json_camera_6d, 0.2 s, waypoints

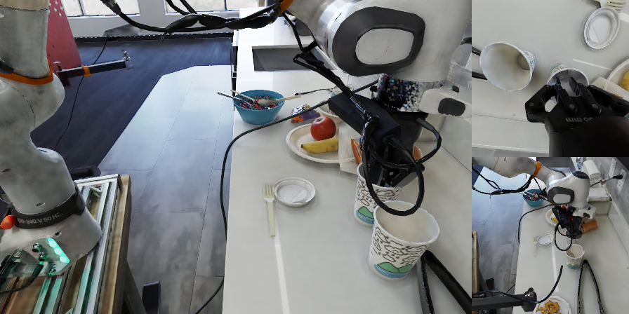R 273 53 555, 3 83 55, -21 -54 82, 32. Camera 446, -4 -83 -55
{"arm": {"position": [0.273, 0.053, 0.555], "rotation": [-0.976, 0.147, -0.160, -0.215, -0.536, 0.817], "gripper": 0.032}}

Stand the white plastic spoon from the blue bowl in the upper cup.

{"arm": {"position": [0.270, 0.000, 0.522], "rotation": [-0.976, 0.148, -0.159, -0.214, -0.536, 0.817], "gripper": 0.032}}
